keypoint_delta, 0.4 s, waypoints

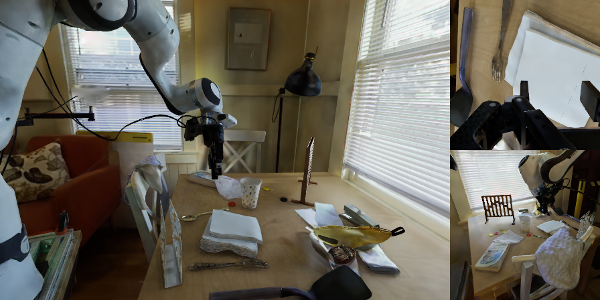R -24 257 712, 11 83 -54, -24 55 80, 53. Camera 438, 0 23 97, 100 -2 0

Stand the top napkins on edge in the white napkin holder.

R558568548500483490514486471
